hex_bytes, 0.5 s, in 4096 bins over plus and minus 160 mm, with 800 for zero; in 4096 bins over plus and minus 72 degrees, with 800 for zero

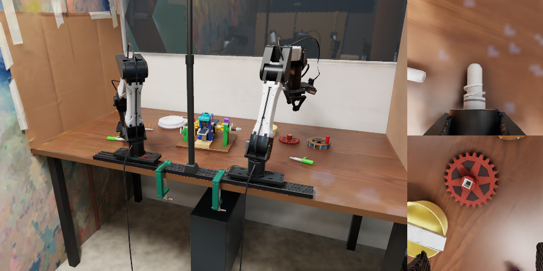R 413 370 1347, 11 97 21, 14 19 -97, 67. L -354 551 1365, -1 92 39, 100 1 1, 30. Camera 575, 0 36 93, 100 0 0

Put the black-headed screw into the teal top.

8038058017FD8037FF49F8E488B5AE7C78007BDFFF
